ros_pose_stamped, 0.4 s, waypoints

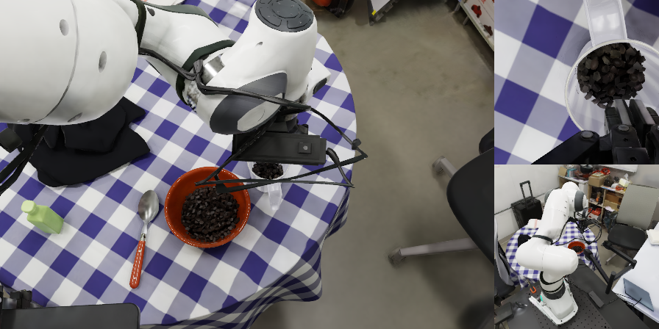R 447 -547 120, 0 1 -100, 13 99 1, 7. Camera 81 -487 822, 44 -2 -90, -6 -100 0
pose: {position: {x: 0.4473, y: -0.5469, z: 0.1203}, orientation: {x: -0.066, y: -0.998, z: -0.003, w: 0.001}}
gripper: {position: 0.0065}

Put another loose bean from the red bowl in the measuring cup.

pose: {position: {x: 0.4437, y: -0.5467, z: 0.0833}, orientation: {x: -0.066, y: -0.998, z: -0.002, w: 0.001}}
gripper: {position: 0.0000}
